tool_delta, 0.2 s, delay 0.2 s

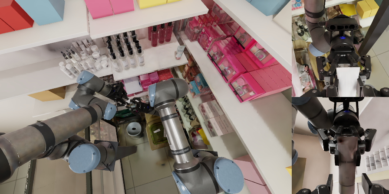R -169 716 278, -84 -54 7, 8 1 100, 50. L -159 679 277, 54 84 -9, -11 -3 -99, 29. Camera 650, -5 91 41, 100 6 0

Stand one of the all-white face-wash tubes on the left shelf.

R499500444499500501501 L486497449507502493471
